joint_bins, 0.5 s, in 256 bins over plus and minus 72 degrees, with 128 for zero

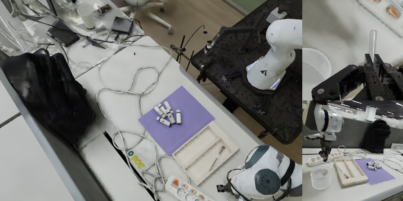R joints 44 36 -20 -112 22 146 135, 562 242 76, 0 0 -100, 80 -60 0, 11. Camera 847 67 1041, -29 -33 -90, -76 65 1

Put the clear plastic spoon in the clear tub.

123 112 133 117 133 129 110 1
